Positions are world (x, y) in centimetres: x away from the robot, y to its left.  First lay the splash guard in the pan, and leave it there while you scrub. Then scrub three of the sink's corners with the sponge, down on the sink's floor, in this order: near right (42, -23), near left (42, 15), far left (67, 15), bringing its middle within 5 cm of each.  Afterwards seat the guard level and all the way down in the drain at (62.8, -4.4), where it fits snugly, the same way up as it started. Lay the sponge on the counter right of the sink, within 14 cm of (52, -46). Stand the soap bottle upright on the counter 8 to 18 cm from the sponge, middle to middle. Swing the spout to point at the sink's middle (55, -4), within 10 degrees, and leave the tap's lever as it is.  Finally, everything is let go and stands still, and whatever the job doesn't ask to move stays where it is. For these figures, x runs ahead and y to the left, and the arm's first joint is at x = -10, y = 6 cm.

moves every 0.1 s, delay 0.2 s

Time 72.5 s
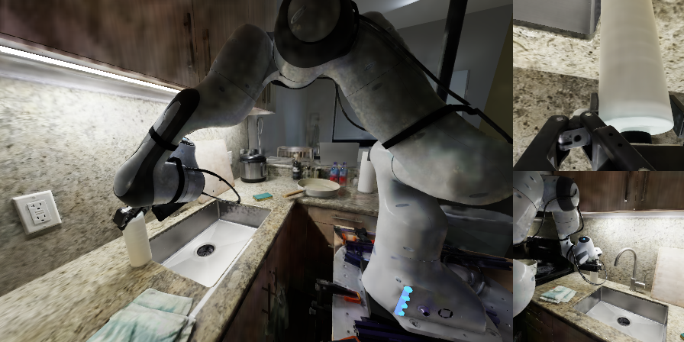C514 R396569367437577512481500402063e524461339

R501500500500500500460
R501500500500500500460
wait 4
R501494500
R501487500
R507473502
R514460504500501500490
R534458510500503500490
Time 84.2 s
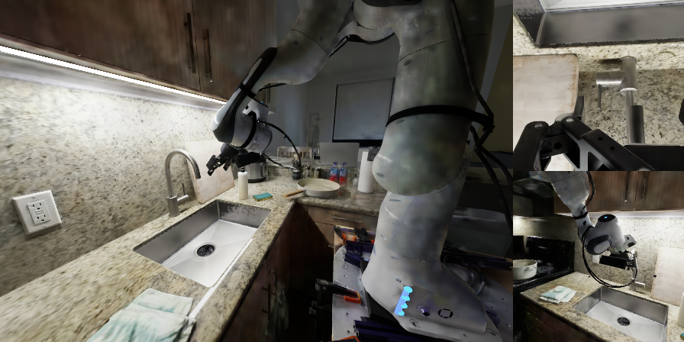C514 R455542421446576535446501416087e564436343

hold
hold
hold
hold
R499499501
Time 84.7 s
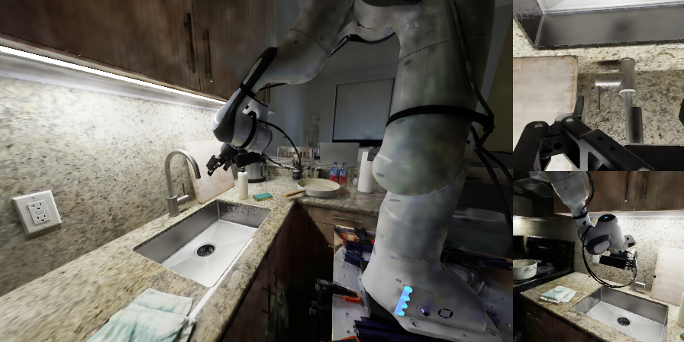C514 R455543420446577535446500416087e564436343

R499499501
hold
R499499501
hold
hold
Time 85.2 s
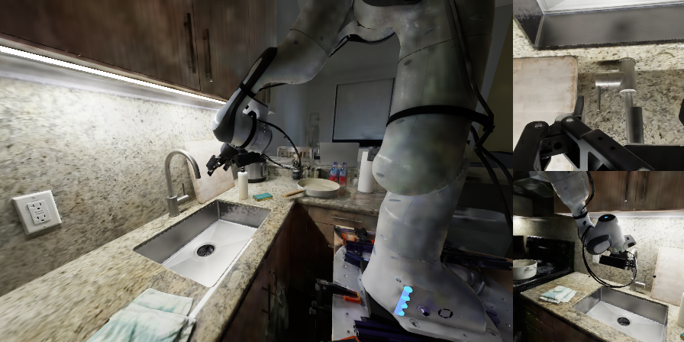C514 R455542420446577535446500416087e564436343

hold
hold
hold
hold
hold
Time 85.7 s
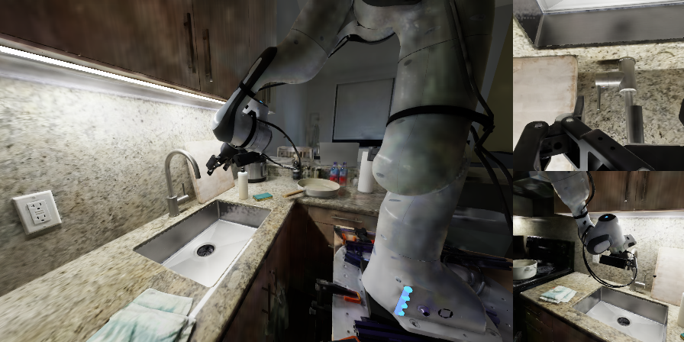C514 R455542421446577535446500416087e564436343

done
